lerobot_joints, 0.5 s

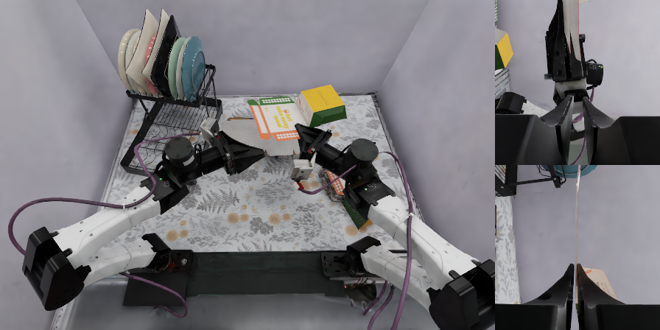R joints 25 53 33 21 -28 -80, 298 -107 315, 59 81 2, 11 -10 99, 2. L joints -41 60 40 19 22 -95, 206 -1 336, 46 -89 1, 7 4 100, 11. Camera -140 6 849, 52 3 -86, 2 -100 -2
{"right_j1.pos": 25.2, "right_j2.pos": 53.4, "right_j3.pos": 33.3, "right_j4.pos": 21.5, "right_j5.pos": -28.4, "right_j6.pos": -79.8, "right_grip.pos": 2, "left_j1.pos": -41.3, "left_j2.pos": 59.6, "left_j3.pos": 40.2, "left_j4.pos": 19.4, "left_j5.pos": 22.0, "left_j6.pos": -95.0, "left_grip.pos": 12}

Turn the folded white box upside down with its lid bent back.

{"right_j1.pos": 25.2, "right_j2.pos": 53.4, "right_j3.pos": 33.3, "right_j4.pos": 21.5, "right_j5.pos": -28.4, "right_j6.pos": -79.8, "right_grip.pos": 0, "left_j1.pos": -64.3, "left_j2.pos": 59.5, "left_j3.pos": 46.8, "left_j4.pos": 4.1, "left_j5.pos": -28.4, "left_j6.pos": -95.0, "left_grip.pos": 39}
